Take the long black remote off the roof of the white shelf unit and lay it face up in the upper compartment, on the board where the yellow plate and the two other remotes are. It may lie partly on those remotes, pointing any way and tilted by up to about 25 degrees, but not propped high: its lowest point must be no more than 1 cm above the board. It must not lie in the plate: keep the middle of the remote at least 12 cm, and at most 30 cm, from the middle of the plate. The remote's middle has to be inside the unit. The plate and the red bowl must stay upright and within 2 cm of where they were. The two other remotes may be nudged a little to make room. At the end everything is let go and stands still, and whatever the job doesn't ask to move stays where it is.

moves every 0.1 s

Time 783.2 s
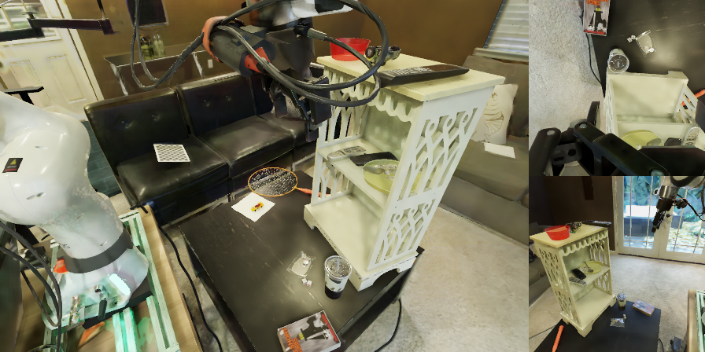C535 R512546348515598515453494588088e383474323

R508491507501501496500
R516481514502502493500
R530466525504504487500
R539453535506506483500
R545445542508508480500
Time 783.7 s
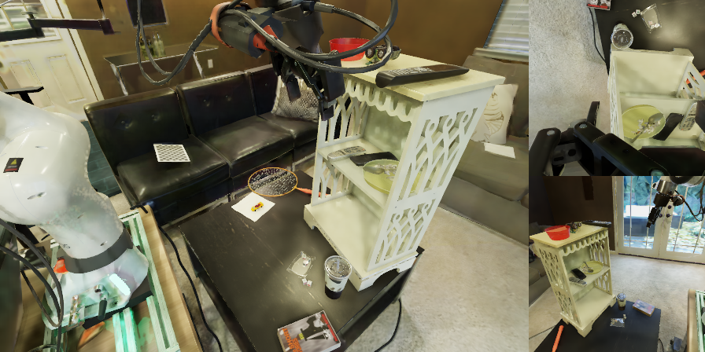C535 R520537353528595517455497589088e383474324

R547442544508508479500
R548442544508508479500
R549444543508508480500
R536461531506506486500
R523478520505504493500
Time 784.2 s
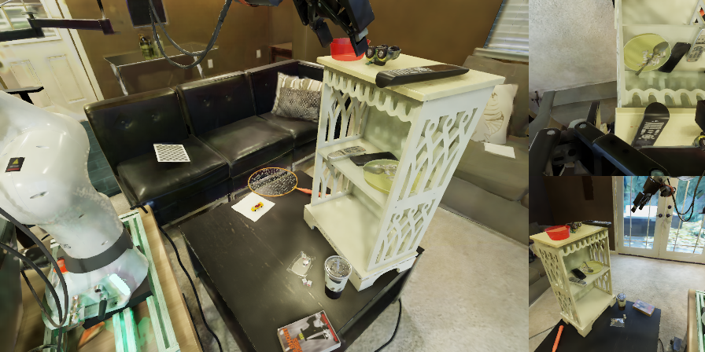C535 R534519366551583521462501592088e385473326

R513491510503503497500
R508495505502502499500
R505496504
R504496504
R503497504
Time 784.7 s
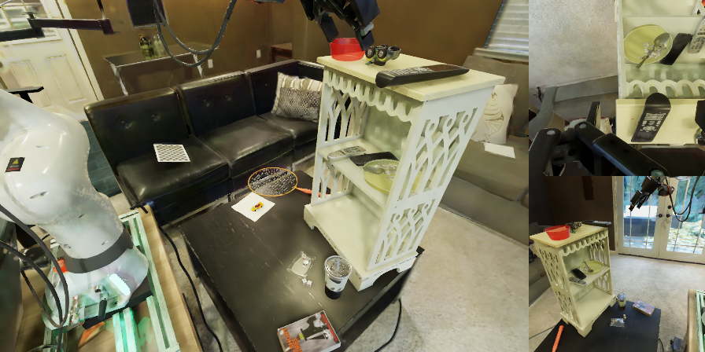C535 R537517368553582521464500593088e386472327

R502498503
R501499503
R501500501
hold
hold
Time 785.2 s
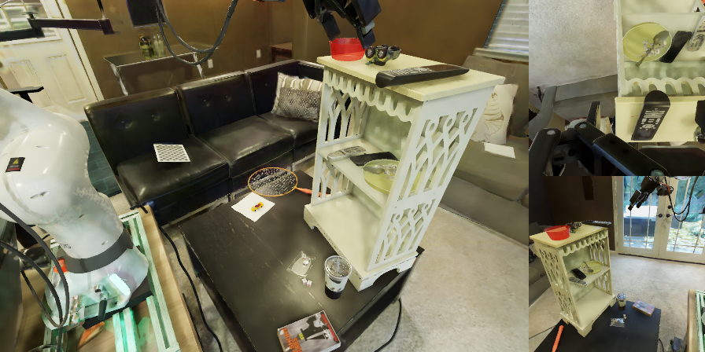C535 R538516369554582521464500593088e388472327

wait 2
R508503508
R518507516500500502500
R528511524499501503500
R536514529499501504500
R541515532498501504500
R532511523499501503500
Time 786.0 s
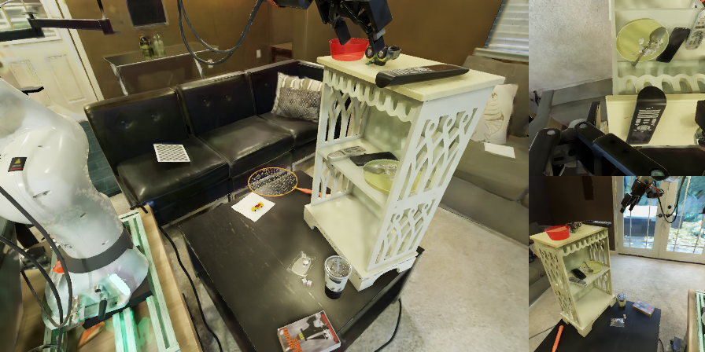C535 R546520377551584521464499593088e398470332

R533510523499501502500
R533510523499501502500
R536510527498501503500
R528508521499501502500
R530513521499501503500
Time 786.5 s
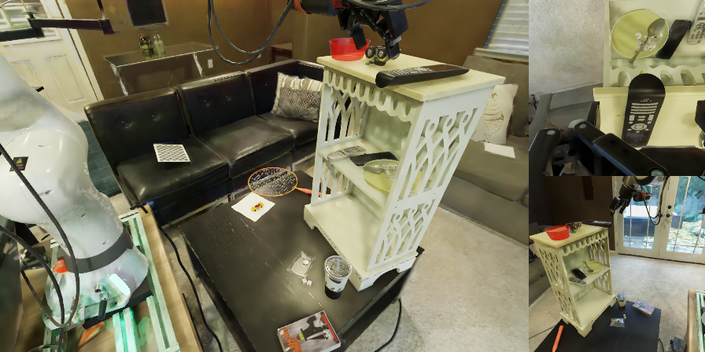C535 R557525386549585519465499594088e411469338

R531517520499501503500
R533519520499501503500
R528516517
R525518513
R520517509
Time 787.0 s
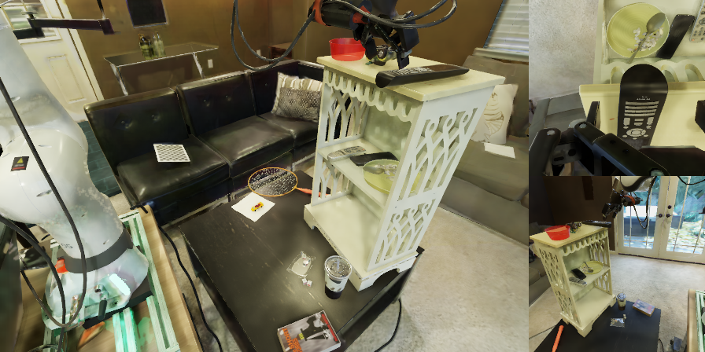C535 R566531392547587518465499594088e422471344

R517516506
R513514505
R511512504
R509509503
R508508502
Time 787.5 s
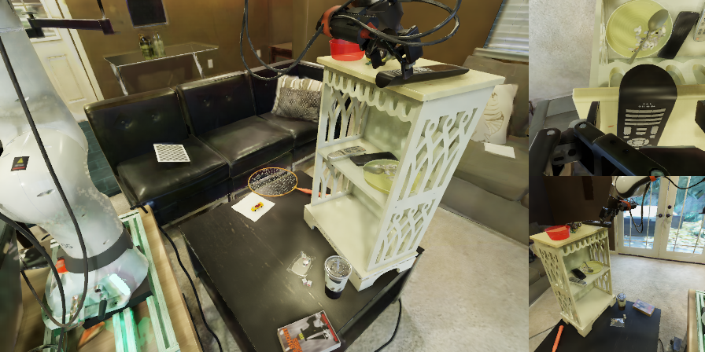C535 R570536394547587518466499594088e427472347

R507507502
R507507502
R507507502
R505505501
R503503500
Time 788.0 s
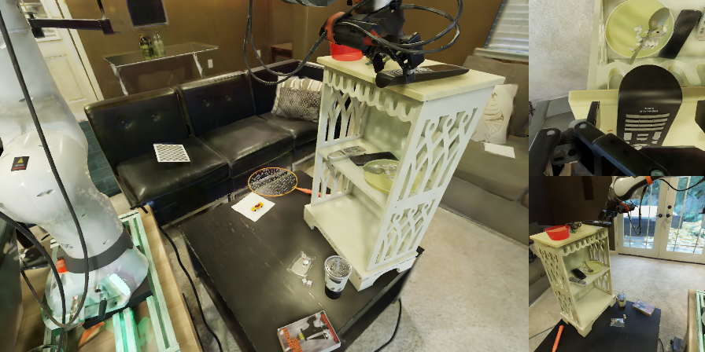C535 R573539395547587518466499594088e430473348

R502501499
hold
hold
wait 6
R500500499499500500460
R500500498499500500460
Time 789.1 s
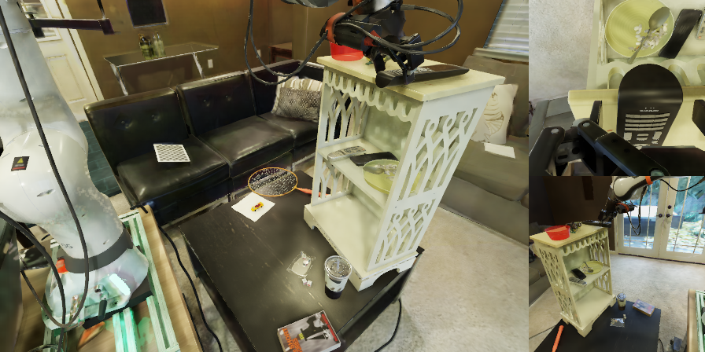C535 R573539396547587518466498594079e430473348

R500500498499500500460
R500500498499500500460
R500500499499500500460
R500500499499500500460
R500500499499500500460
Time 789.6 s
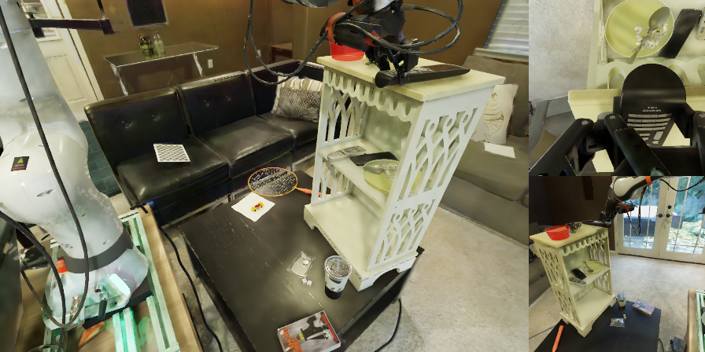C535 R573539396547587518466498594051e430473348

R500500499499500500460
R500500499499500500460
hold
hold
hold
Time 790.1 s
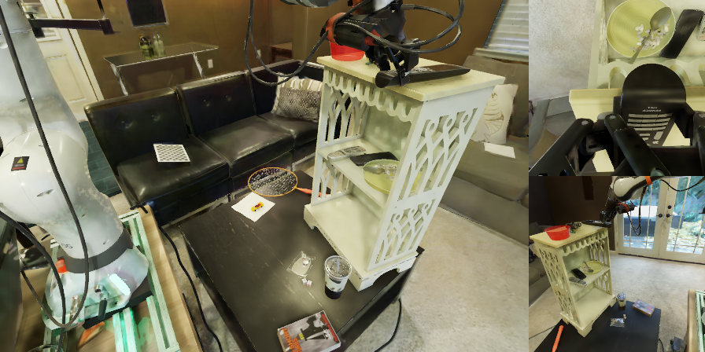C535 R573539395547587518466499594051e430473348

hold
R494488497
R489477495
R475474490
R462473486
R451477482
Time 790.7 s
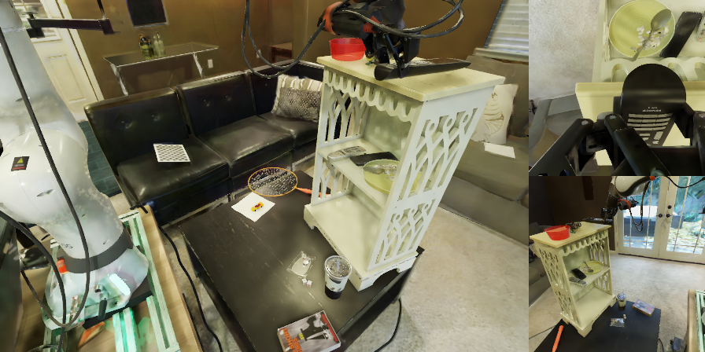C535 R570534393547587517465501594051e426472346

R455485485
R450491484
R447496484
R442498483
R450498486
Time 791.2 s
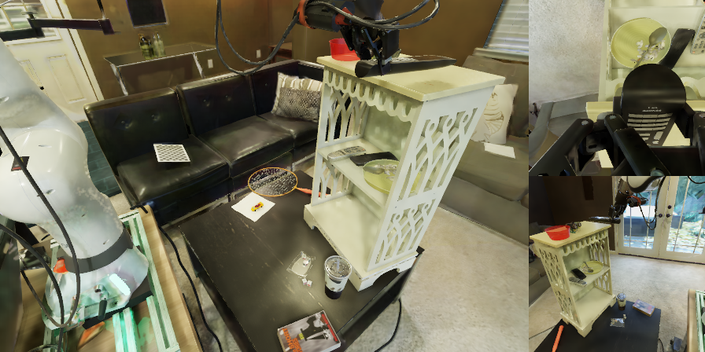C535 R558532388546587516466501594051e415469340

R447497486
R446497485
R442498483
R450498485
R448499488
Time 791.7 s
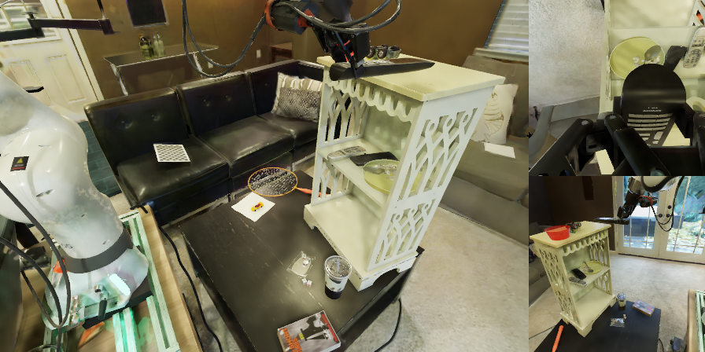C535 R542531383546587517465500594051e400469333

R445501491
R441504492
R450503494
R452507501
R453511509
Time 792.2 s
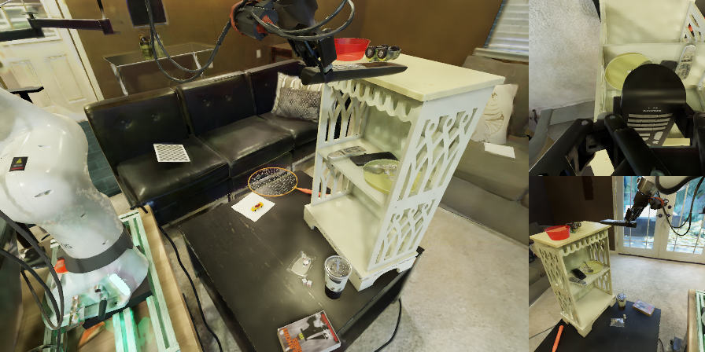C535 R528533383545587517465500594051e387472328

R452516517
R461513514
R468514519
R474515524502501497490
R476519531502501497490
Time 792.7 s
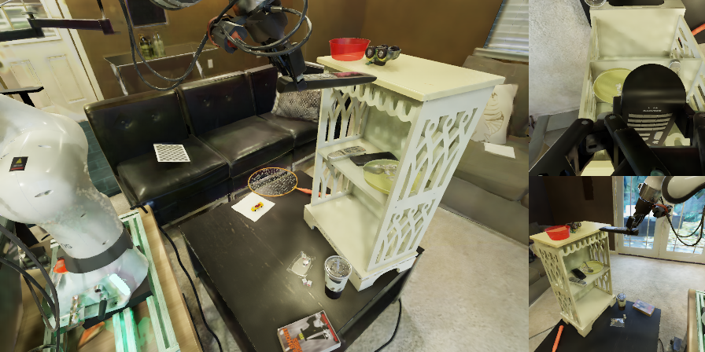C535 R516539391544588516465500594051e381474327

R481515526502501497490
R482516529503501497490
R483516532503501497490
R482519538503501498490
R485516532503501498490
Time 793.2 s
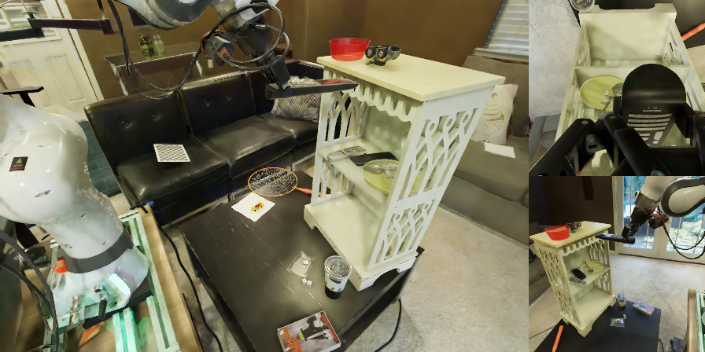C535 R510546402545588516465501594051e381474330

R486518534503501498490
R486519535503501498490
R484521540503500498490
R487517533503500498490
R487517533503500498490
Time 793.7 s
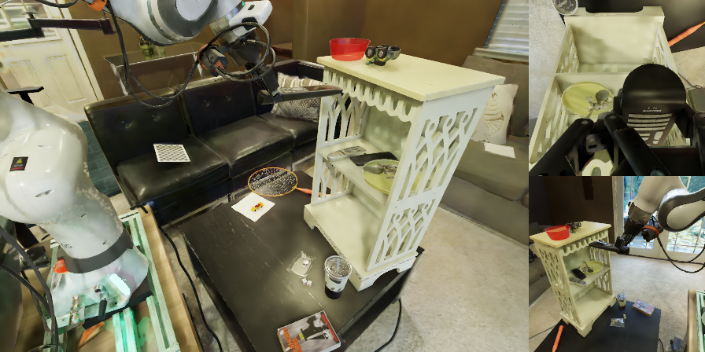C535 R505554414545588517465500594051e384472334

R486517534503501498490
R485519537503501498490
R487516532502501498490
R490514528
R494511523502501498490
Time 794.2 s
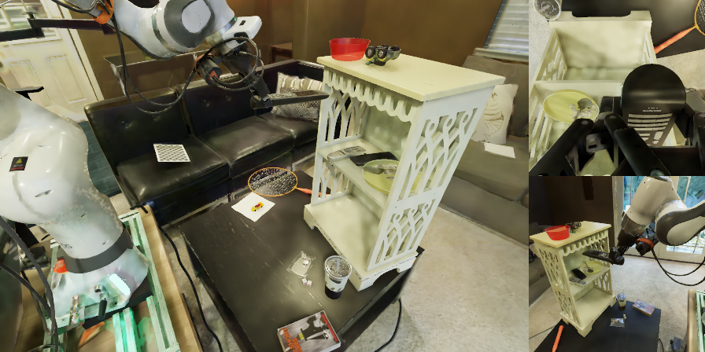C535 R499561426545588517464500593051e388471338

R496508520503501498490
R498506518503501498490
R499504516503502498490
R500502513502502498490
R500500512502502498490
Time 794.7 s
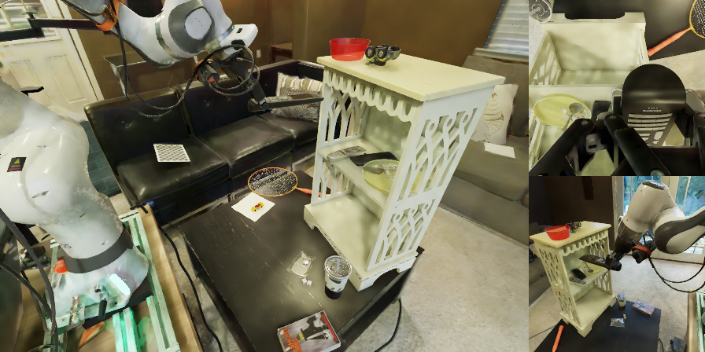C535 R497565432545588517464500593051e390470341

R500500511
R500500511502501498490
R500500511502501498490
R501499509503501498490
R502497506503501498490
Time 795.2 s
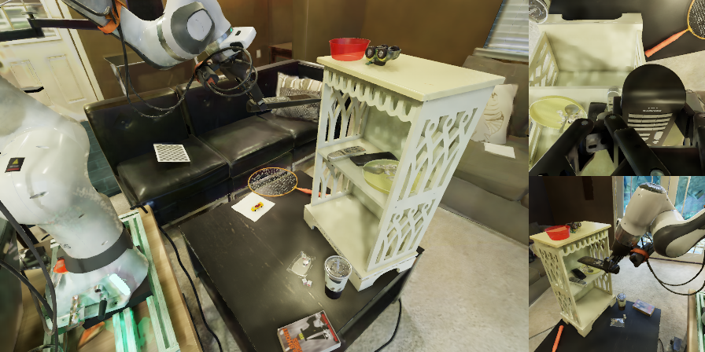C535 R496566435545588517464500593051e391470343

R503496504503501498490
R503496502502501498490
R503495502
R503495502
R502496502
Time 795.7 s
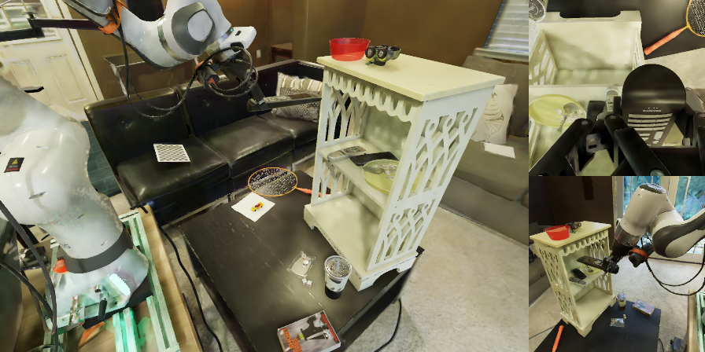C535 R497566435546587518465499594051e392470344

R501497501
hold
hold
hold
hold
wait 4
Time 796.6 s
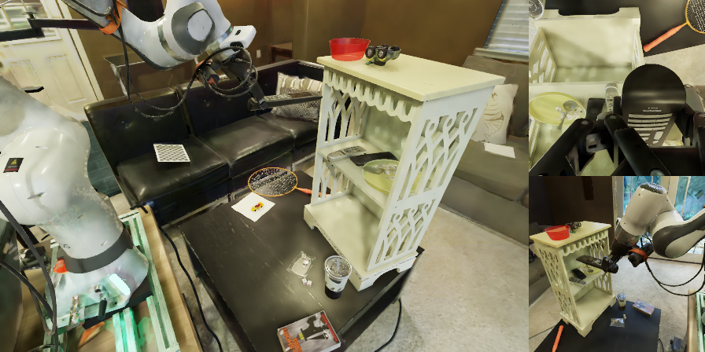C535 R497565436546587518465499594051e391470344

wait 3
R499501498
R499501498
R507509504
R515516509
R524525516
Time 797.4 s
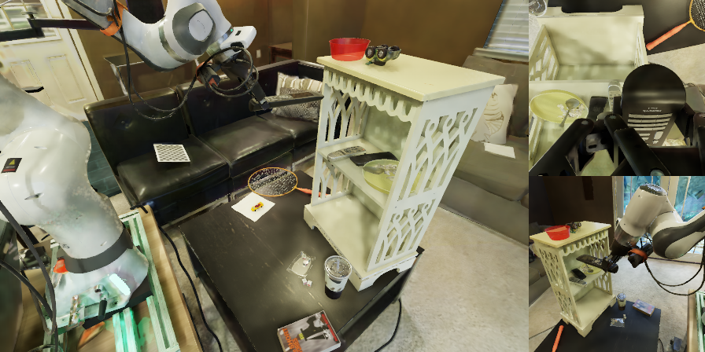C535 R498565435548586517465500594051e391470344

R531532524
R535535530502499502490
R537536534503498503490
R538537536503498503490
R538536537503499503490
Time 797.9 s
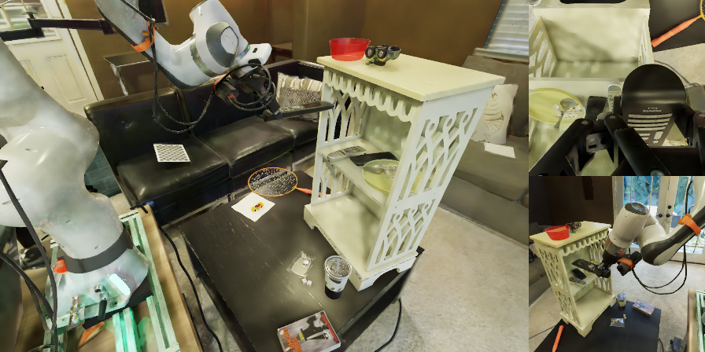C535 R509577440550585516465503593051e410470353

R539536537504499504490
R539536537504499504490
R539537535504499504490
R540538533503500503490
R541540530502500503490
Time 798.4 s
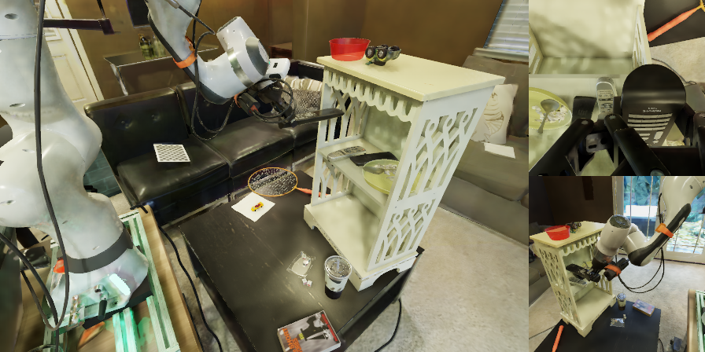C535 R522588449549585519463500593051e433475356

R541541529
R540543528
R540543528
R539544527
R538547526
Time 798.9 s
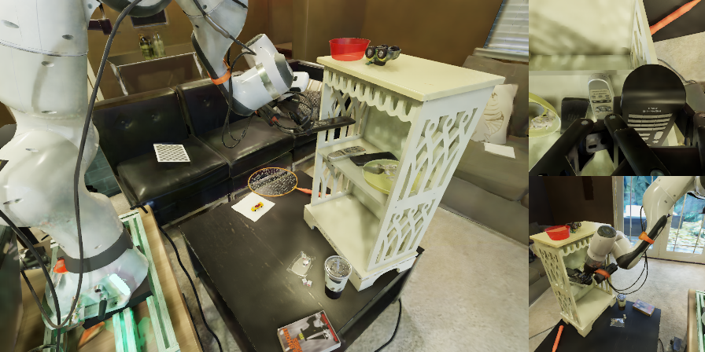C535 R536598455548585521463498593051e451485359

R536549525
R533549523
R525542519
R518540515
R512537512
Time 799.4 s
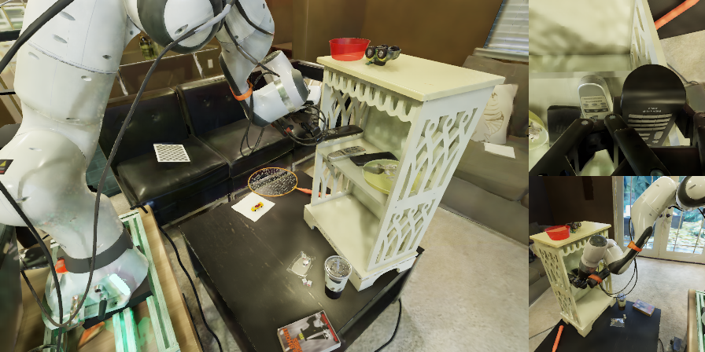C535 R545609459547586521463497593051e461495364

R509535509
R506533508
R505531508
R504528507
R503526507
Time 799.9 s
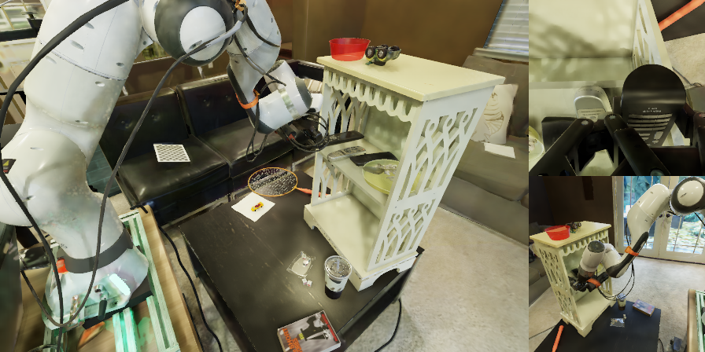C535 R547616461547586520464498593051e465500367

R503525507
R502525506
R502525506
R500522506
R499519506
